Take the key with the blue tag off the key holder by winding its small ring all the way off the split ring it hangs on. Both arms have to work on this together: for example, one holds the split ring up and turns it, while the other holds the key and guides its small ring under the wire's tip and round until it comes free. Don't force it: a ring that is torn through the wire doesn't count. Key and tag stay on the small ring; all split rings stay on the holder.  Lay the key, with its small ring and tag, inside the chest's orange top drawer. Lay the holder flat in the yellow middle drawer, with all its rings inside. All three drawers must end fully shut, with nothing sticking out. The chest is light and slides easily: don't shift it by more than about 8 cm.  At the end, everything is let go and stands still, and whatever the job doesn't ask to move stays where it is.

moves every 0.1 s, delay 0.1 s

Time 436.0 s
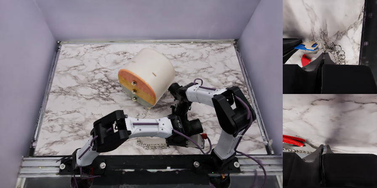C560 R539738330480594474597516482004 L537735318523597509484513402002

R501496501
R500496501
R500496501
R500496502
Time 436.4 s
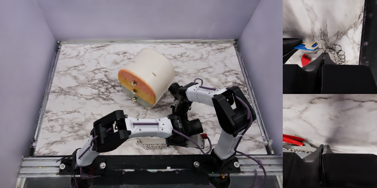C560 R539738330480594473597515482004 L537735318523597509484513402002

R500497502
R500497502
R500498501
R500498501
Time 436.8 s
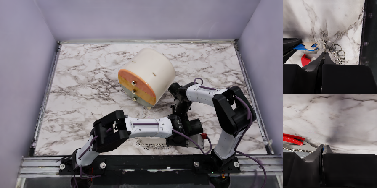C560 R539738330480594473597516483004 L537735318523597509484513402002

hold
hold
hold
hold
